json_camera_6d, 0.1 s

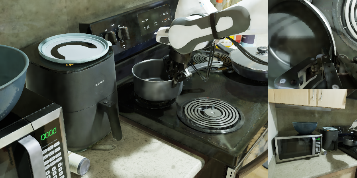R 139 -20 1166, -11 76 64, 56 58 -59, 11. Camera 648, 0 -88 -48
{"arm": {"position": [0.139, -0.020, 1.166], "rotation": [0.822, -0.292, 0.489, 0.558, 0.582, -0.592], "gripper": 0.011}}

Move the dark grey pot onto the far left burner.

{"arm": {"position": [0.139, -0.027, 1.184], "rotation": [0.685, -0.347, 0.640, 0.707, 0.528, -0.471], "gripper": 0.000}}
